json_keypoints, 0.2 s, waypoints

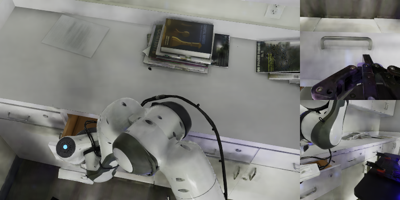R 432 406 -73, 28 -7 -96, 26 97 1, 0. Camera -140 191 1239, 54 -4 -84, -8 -100 0
{"arm": {"points": [398.7, 414.1, 42.4, 429.4, 396.2, -72.7, 434.6, 415.6, -72.6]}}

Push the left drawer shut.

{"arm": {"points": [456.4, 400.0, 38.0, 499.4, 377.3, -72.1, 504.8, 396.5, -72.2]}}
